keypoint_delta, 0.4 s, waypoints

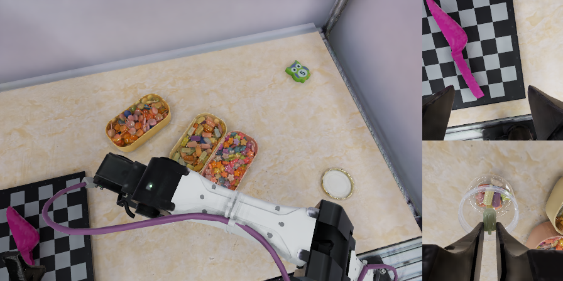R -113 638 101, -30 95 12, 36 0 93, 13. L -350 544 -39, -5 78 62, 100 -1 8, 85. Camera 740, 1 93 37, 100 -1 0

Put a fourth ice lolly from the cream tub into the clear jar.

R500527498506501512497501487 L501502499503499501494497502
